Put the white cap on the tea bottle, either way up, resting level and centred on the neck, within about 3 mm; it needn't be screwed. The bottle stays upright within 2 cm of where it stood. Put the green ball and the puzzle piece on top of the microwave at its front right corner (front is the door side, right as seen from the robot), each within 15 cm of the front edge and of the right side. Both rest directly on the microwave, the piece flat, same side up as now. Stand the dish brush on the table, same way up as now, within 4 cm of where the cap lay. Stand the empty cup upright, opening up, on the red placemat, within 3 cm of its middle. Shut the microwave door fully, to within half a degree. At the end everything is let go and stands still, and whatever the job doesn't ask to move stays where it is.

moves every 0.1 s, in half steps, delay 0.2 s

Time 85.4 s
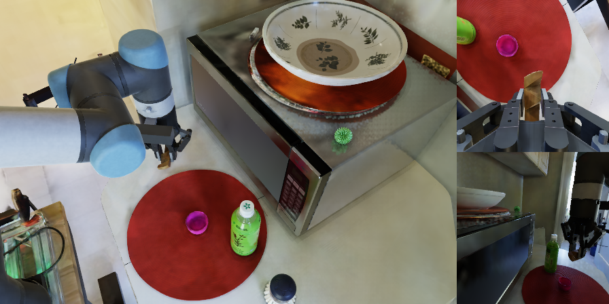C553 R465661367499600500400499508021

R619408468501472498490
R618410472500472500490
R624416479500472500490
R628420484500470500490
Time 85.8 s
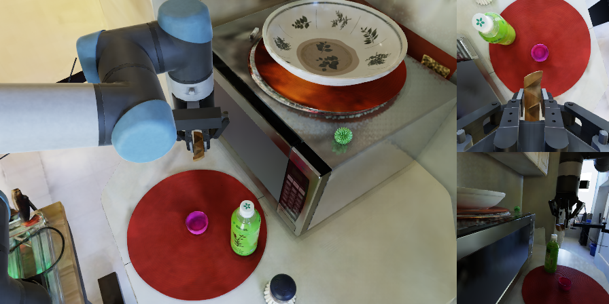C553 R488641360500600500401500488021

R635432495500472500490
R638438503500472500490
R640456520500472500490
R641466530500472500490
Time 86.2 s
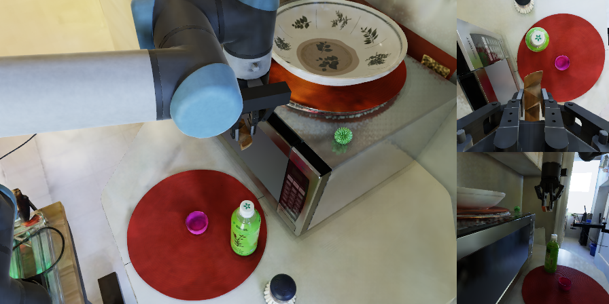C553 R512627358500600500404500471021

R633500544500472500490
R624522548500472500490
R581554536500478500490
R546564521500482500490
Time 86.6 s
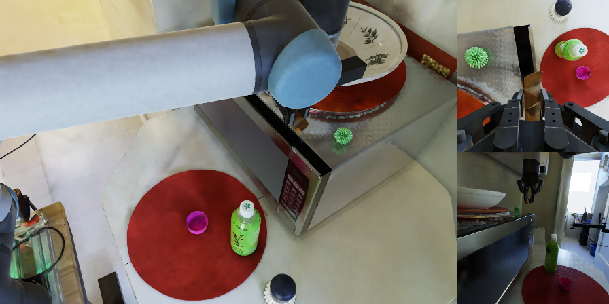C553 R536623364500600500411500454021

R510554506500490500490
R505538503
R499518502
R499510502
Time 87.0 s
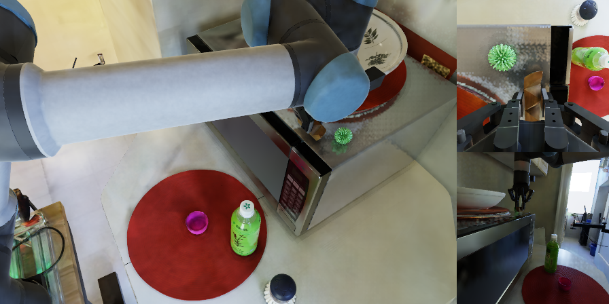C553 R545632367500600500416500446021

hold
hold
hold
R500502500500500500521
R500500500500500500521
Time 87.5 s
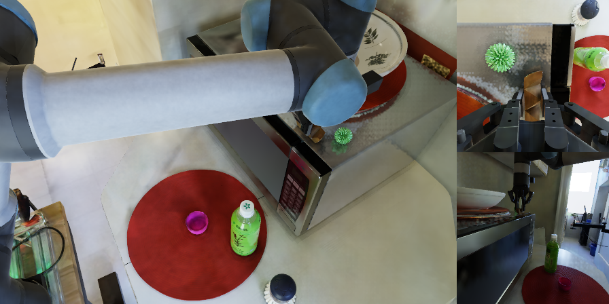C553 R545634367500600500416500445021

R500500500500500500521
R500500500500500500514
hold
hold
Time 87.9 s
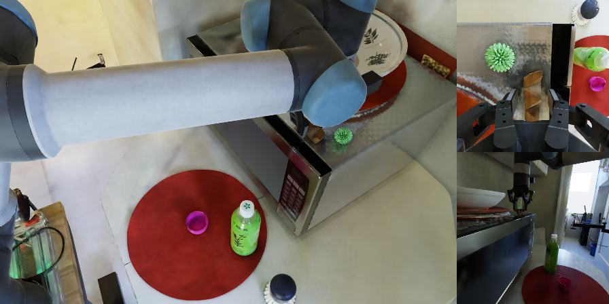C553 R544635367500600500416500445041

hold
R498480499
R498460499
R485430490
R475412484
R455410470501500498531
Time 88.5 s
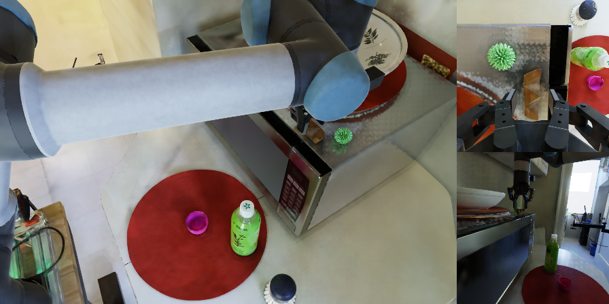C553 R544631367499600500416500445042

R449422465501500498531
R450450466501500498540
R462466474500500500528
R478484486500500500515
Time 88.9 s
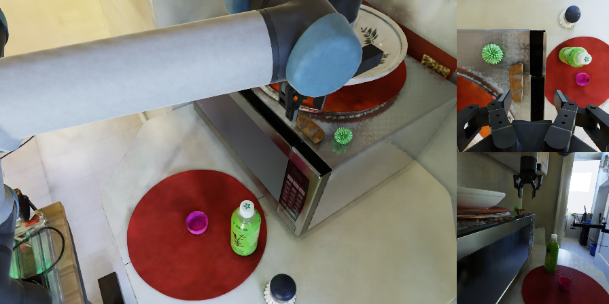C553 R537618362500600500416500445064

R490488492
R499494497
R499494497
R499494497
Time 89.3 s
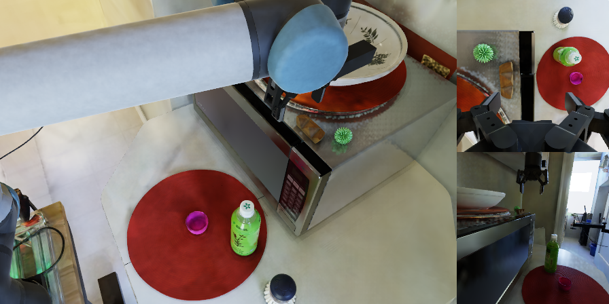C553 R533615360499600500416500445085

R499496497
hold
hold
hold
hold
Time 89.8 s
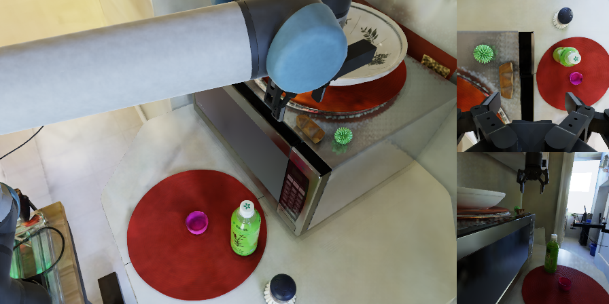C553 R533615360500600500416500445085

hold
hold
hold
hold
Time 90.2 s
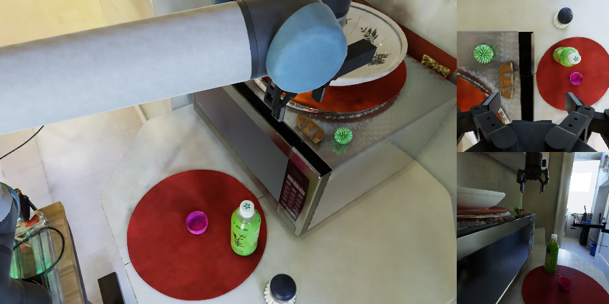C553 R533615360500600500416500445085

hold
hold
hold
hold
